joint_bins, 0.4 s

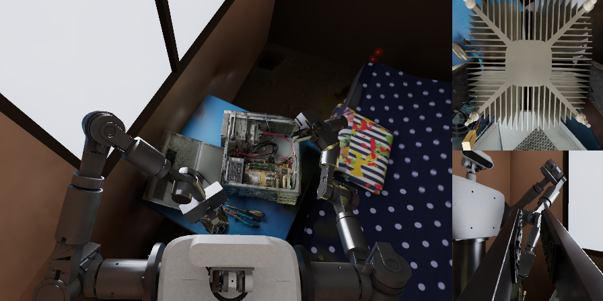R joints 150 -84 -69 -32 110 131 -65, 461 -236 491, -47 78 42, 86 51 0, 14. L joints 154 -104 36 111 55 25 53, 219 51 231, -26 -26 -93, -56 83 -7, 80. Camera 7 20 1339, 42 -1 -91, 1 -100 2

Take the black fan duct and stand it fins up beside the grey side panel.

128 128 128 128 128 128 128 36 135 125 131 129 148 139 104 106
